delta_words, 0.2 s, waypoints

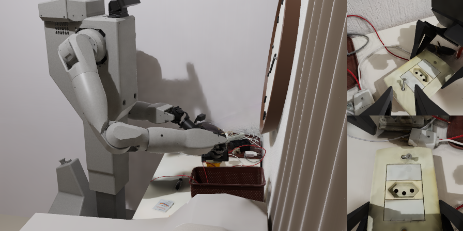R 187 844 1710, -4 70 71, 100 1 4, 78. L 162 791 1790, 70 47 -53, -60 0 -80, 26. Camera 895, 0 34 94, 100 0 0

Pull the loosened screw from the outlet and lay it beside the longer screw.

R close 17 L right 7 down 6 near 5 tipaway 0 open 1
